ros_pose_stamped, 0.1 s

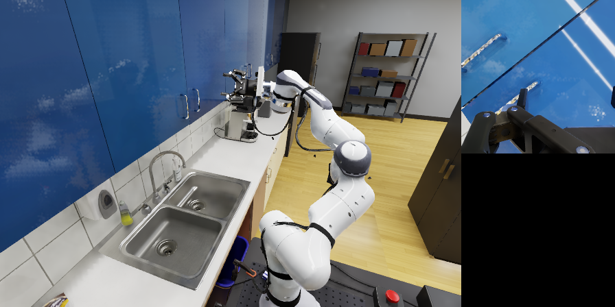R 428 -469 746, 91 39 15, 12 -59 80, 87. Camera -6 497 969, 33 -81 -48, -93 -37 0
pose: {position: {x: 0.4277, y: -0.4686, z: 0.7458}, orientation: {x: 0.509, y: 0.408, z: 0.732, w: 0.198}}
gripper: {position: 0.0874}

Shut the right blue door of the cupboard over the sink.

finished: true
